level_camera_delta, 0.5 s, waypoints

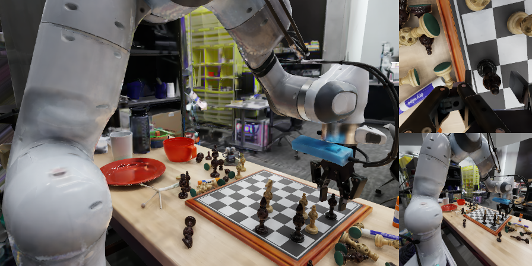R 333 345 614, -1 100 -1, -45 0 89, 47. Camera 409, 0 25 97, 100 1 0

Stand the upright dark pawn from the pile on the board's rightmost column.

R501403501500500500499
